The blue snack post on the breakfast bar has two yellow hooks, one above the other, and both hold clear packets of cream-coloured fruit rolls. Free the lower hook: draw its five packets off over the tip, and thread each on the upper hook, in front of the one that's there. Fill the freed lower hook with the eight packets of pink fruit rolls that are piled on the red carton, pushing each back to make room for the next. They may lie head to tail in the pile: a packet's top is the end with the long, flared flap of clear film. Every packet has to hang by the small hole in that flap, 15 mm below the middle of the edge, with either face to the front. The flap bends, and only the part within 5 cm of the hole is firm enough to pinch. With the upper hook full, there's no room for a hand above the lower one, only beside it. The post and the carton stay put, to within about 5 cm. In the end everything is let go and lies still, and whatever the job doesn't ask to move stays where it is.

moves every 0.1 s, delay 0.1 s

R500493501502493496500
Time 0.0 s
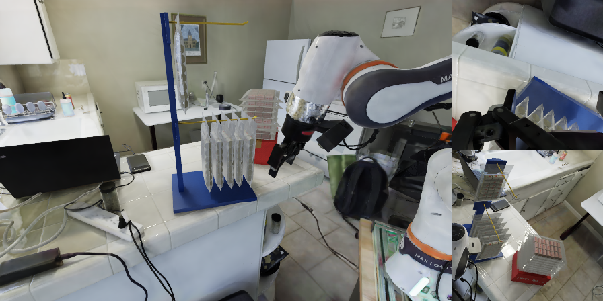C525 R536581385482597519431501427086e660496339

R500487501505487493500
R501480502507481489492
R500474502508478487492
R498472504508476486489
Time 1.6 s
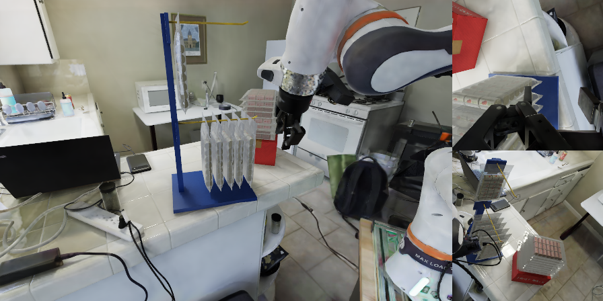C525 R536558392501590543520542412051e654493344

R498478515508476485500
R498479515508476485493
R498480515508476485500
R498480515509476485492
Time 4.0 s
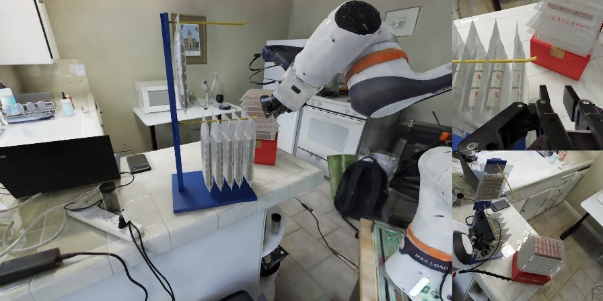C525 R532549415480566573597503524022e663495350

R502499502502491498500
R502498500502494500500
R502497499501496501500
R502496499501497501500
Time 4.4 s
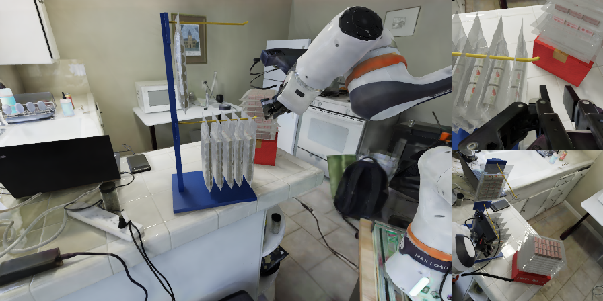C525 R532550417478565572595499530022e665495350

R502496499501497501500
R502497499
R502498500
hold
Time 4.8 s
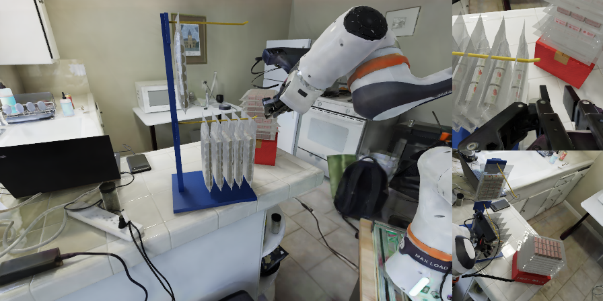C525 R532549416475564572595500532022e666496350

hold
hold
hold
hold
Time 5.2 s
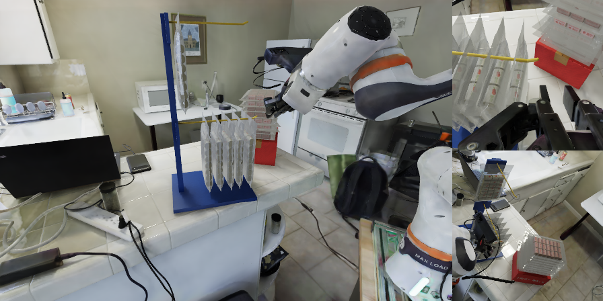C525 R533549416475564572594500533022e667496350

R498503495504501501500
R497505491508502502500
R496509482515503505500
R496512476520504508500
R497514473524506509500
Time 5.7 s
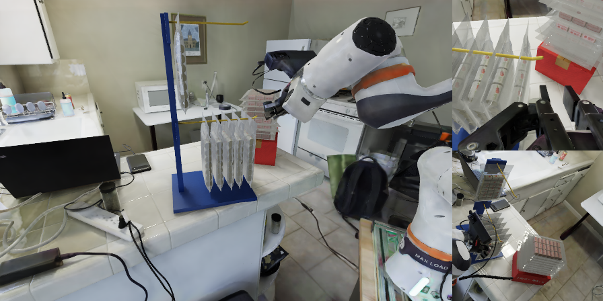C525 R531550413473557578594498534022e667496349

R499514475526507510500
R496513479526508510500
R492512481526508511500
R484512484526508511500
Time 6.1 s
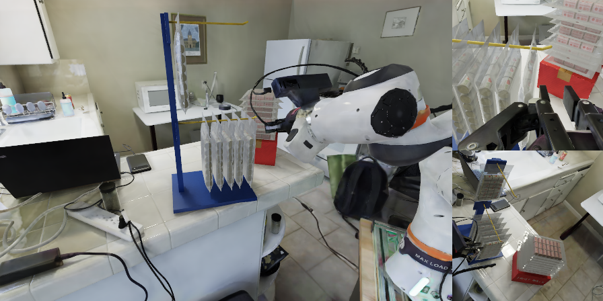C525 R531554403471532590595497531022e663496343

R478512487525507511500
R478510492517506509500
R477508502511505507500
R478502511506504506500
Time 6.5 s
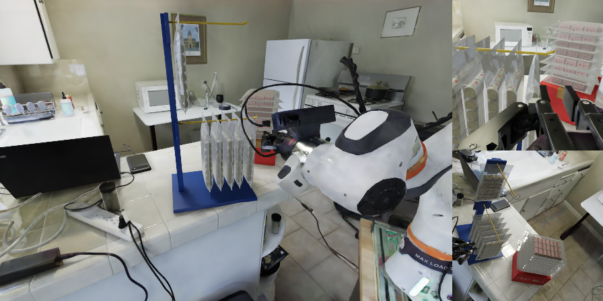C525 R527558399473506596596496527022e649493341

R480499515505504506500
R484498515504504505500
R487498509502503505500
R489498508501503505500
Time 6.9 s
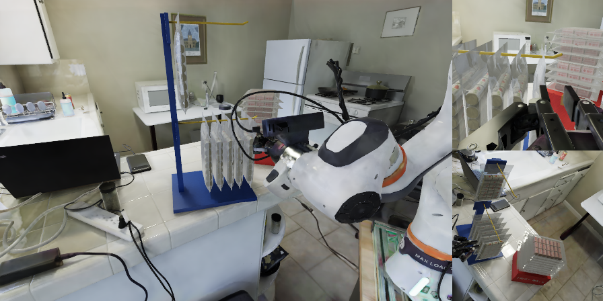C525 R524559403474502597597497526022e642492343

R491496507501503505500
R492495509501503504500
R492496511501502504500
R492497510501502504500
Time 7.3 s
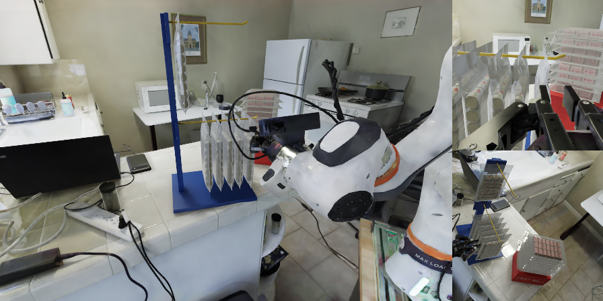C525 R523559404475502597597497525022e640492344

R492498508500502504500
R493499506500502504500
R493498504499502504500
R493498504499502504500
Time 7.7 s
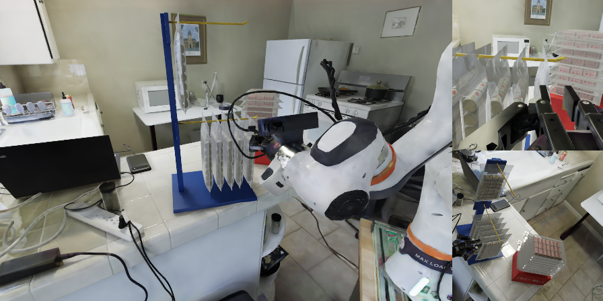C525 R523559406475501597597497525022e640492344

R493498504499502504500
R494499503500502503500
R496499502
R498500500
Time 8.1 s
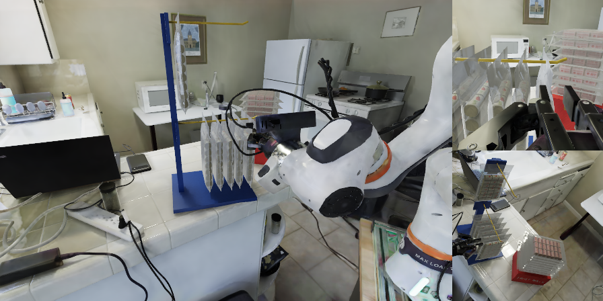C525 R522558407476501597597500524022e638491345

hold
R501499498
R501498498
R502498499
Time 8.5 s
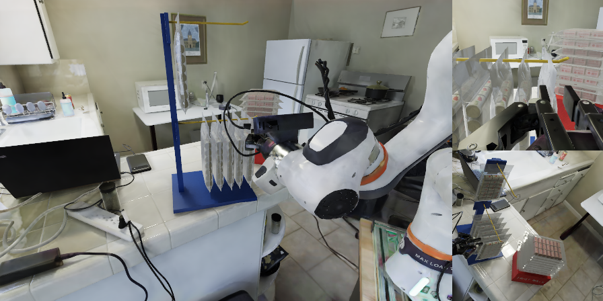C525 R521559407477500597597500523022e636491345

R502499500
R502499500
R502499500
R502499500
R502499500
R501499503
R501499505
R500499509
R498499512
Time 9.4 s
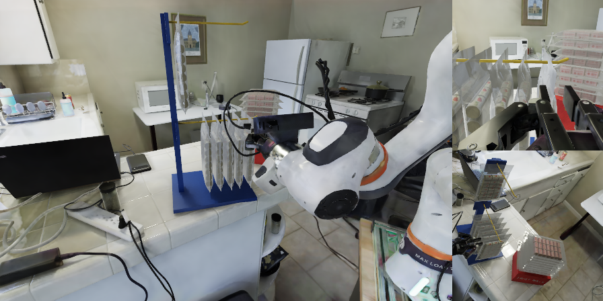C525 R521558407477500597597500523022e636491345

R497500515
R495501518
R493503520
R492505520497498500500
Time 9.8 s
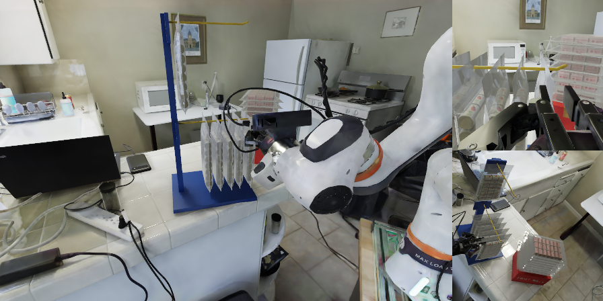C525 R521557411478498598598500522022e636491346

R491506517497498500500
R491507515497498500500
R491507512497498500500
R490507511497498500500
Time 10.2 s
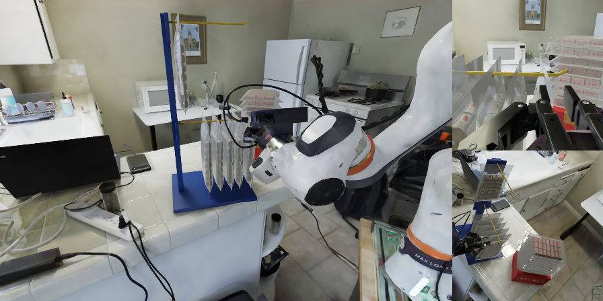C525 R521556416478498597598500522022e635491346

R490507511497498500500
R490507509497498500500
R491508509496498499500
R491508509496498499500
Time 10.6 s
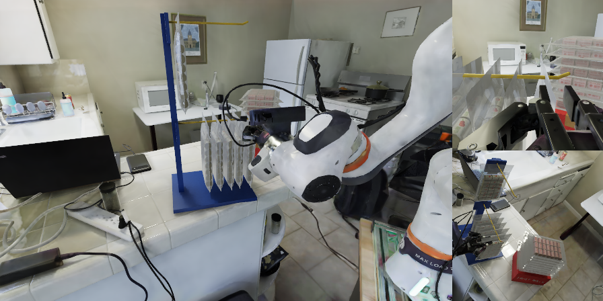C525 R520556419478497597597500522022e635491347

R491507508497498500500
R492506506497498500500
R492507504497499500500
R492507502497499500500
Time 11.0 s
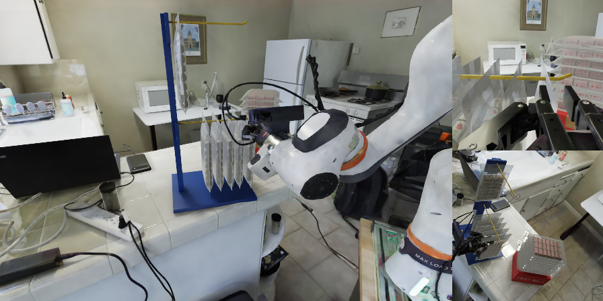C525 R520556420477498597597500523022e634491347

R492507502497499500477
R493507502497499499477
R494506502497499499481
R496504502498499500491
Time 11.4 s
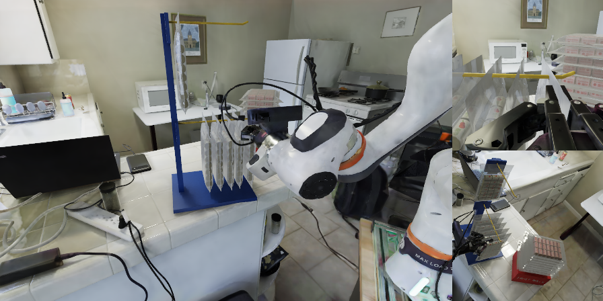C525 R518557420477499597597500523005e634491348

R498504501498499499495
R499504500499499499495
R499504499499499499495
R500504499
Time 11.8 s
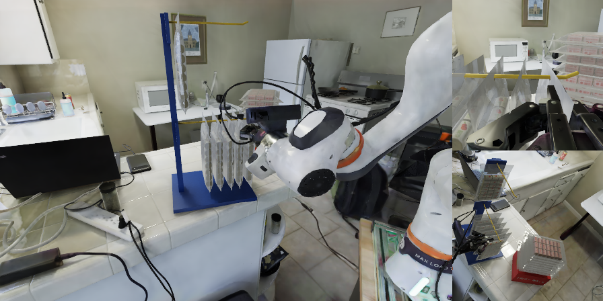C525 R518557421477500597597501523005e633491348

R500504499
R500504499
R500504499
R500504499
R501503499
R501503499
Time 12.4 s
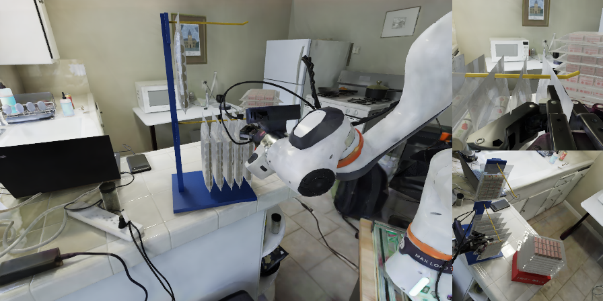C525 R518557421476500597597501524005e633491348

R501503499
R501503499
R501502499
R501502499
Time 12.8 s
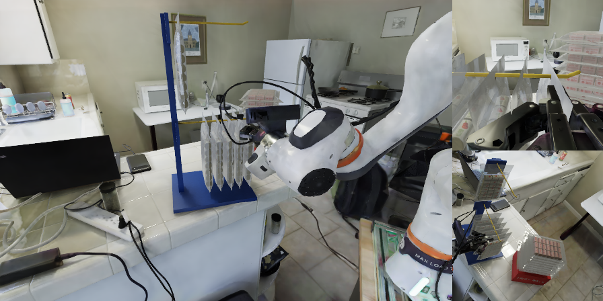C525 R518557421476500597597501524005e633491348

R501502499
R502502499
R502502499
R502502499
R502502499
R502502499
R505500501
R507498504
R515497506
R523495508
R530493510
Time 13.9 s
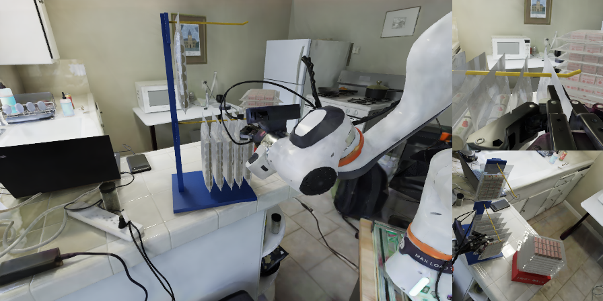C525 R518558421474502597597500526005e635491347

R535490511
R540486511502503501495
R544483510502503501495
R542473508502503501495
